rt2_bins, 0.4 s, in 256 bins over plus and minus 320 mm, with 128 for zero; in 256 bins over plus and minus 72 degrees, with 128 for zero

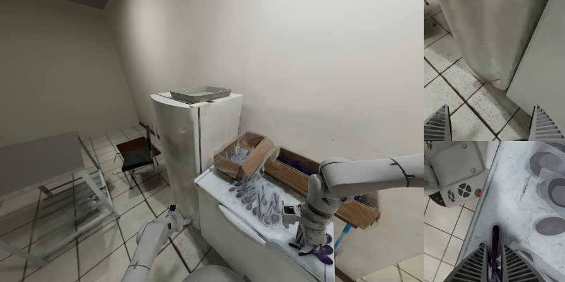R 256 -355 30, -10 -9 -99, 94 -33 -6, 20. L 445 224 -177, 50 0 -87, 0 -100 0, 119. Base. Camera 58 25 663, 86 -1 -52, 0 -100 1

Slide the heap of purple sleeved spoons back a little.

0 126 128 131 128 129 128 210 128 128 128 128 128 128 2 128 128 128
